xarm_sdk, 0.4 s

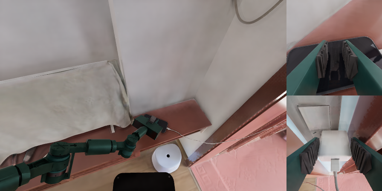R 455 -815 435, 83 16 -54, 20 -98 2, 49. L 469 -80 37, 64 -43 -63, -57 -82 -2, 23. Base. Camera 63 -3 832, 61 0 -79, -1 -100 -1
right.set_servo_cartesian([454.9, -815.5, 434.9, 178.0, -57.5, 13.4])
right.set_gripper_position(521)
left.set_servo_cartesian([469.4, -80.3, 36.8, -178.2, -50.7, -36.5])
left.set_gripper_position(244)
base.move(0.0, 0.0, 0.0)

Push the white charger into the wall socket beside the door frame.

right.set_servo_cartesian([453.8, -812.5, 434.2, 178.1, -57.9, 13.4])
right.set_gripper_position(680)
left.set_servo_cartesian([468.2, -78.7, 34.9, -179.1, -50.1, -35.1])
left.set_gripper_position(228)
base.move(0.0, 0.0, 0.1)
